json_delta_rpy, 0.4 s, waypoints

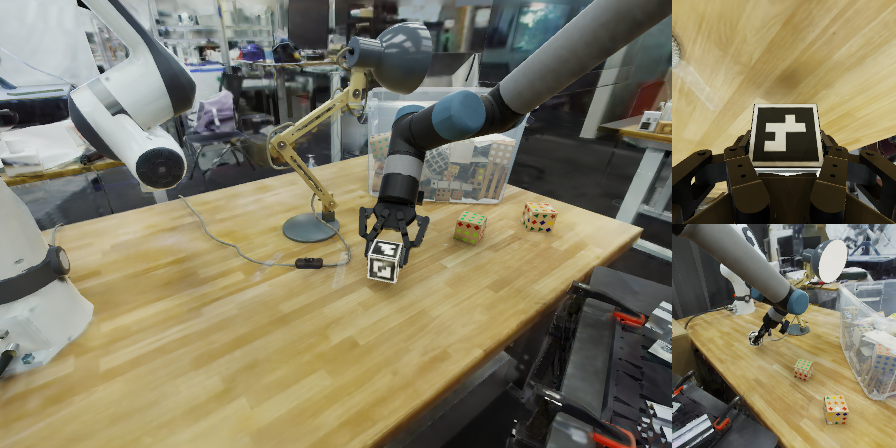R 588 14 69, -16 63 -76, -97 -26 -1, 52. Camera 368 486 431, 51 -71 -49, -82 -57 -2

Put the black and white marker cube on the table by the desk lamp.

{"arm": {"position": {"x": 0.9, "y": 6.3, "z": -1.1}, "rotation": {"roll": 0.5, "pitch": 0.5, "yaw": 0.1}, "grip": 0.14}}
